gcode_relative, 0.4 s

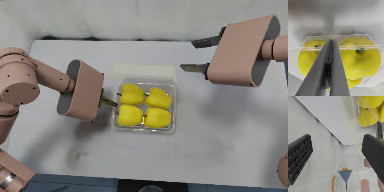R 543 -105 216, 28 65 -71, -92 40 0, 66. L 441 130 59, -4 -43 -90, 100 -9 -1, 0. Camera 292 -22 711, 27 7 -96, 5 -100 -6

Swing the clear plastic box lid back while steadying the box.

T1 G91 G1 X-6.9 Y-4.5 Z-4.1 A0.0 B-0.1 C1.7 S21.6
T2 G91 G1 X0.8 Y0.1 Z0.5
